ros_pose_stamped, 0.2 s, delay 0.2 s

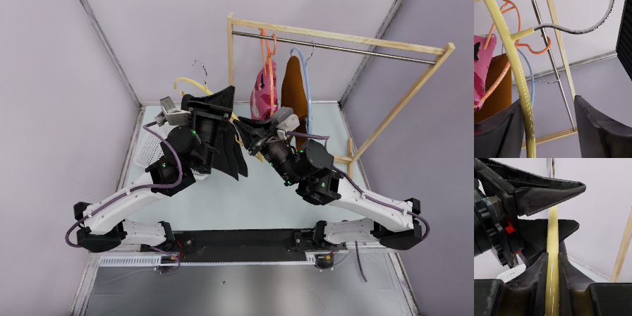R 196 16 525, 69 65 34, 68 -73 1, 11. L 251 48 555, 97 -13 18, -21 -20 96, 47. Camera -166 25 958, 51 0 -86, -1 -100 0
right_pose: {position: {x: 0.1962, y: 0.0157, z: 0.5248}, orientation: {x: -0.534, y: -0.215, z: -0.762, w: 0.298}}
right_gripper: {position: 0.0106}
left_pose: {position: {x: 0.2514, y: 0.0475, z: 0.5551}, orientation: {x: 0.526, y: 0.363, z: 0.567, w: 0.519}}
left_gripper: {position: 0.0466}

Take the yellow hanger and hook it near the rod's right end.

right_pose: {position: {x: 0.1960, y: 0.0134, z: 0.5301}, orientation: {x: -0.527, y: -0.207, z: -0.767, w: 0.301}}
right_gripper: {position: 0.0000}
left_pose: {position: {x: 0.2523, y: 0.0465, z: 0.5528}, orientation: {x: 0.531, y: 0.363, z: 0.569, w: 0.513}}
left_gripper: {position: 0.0456}
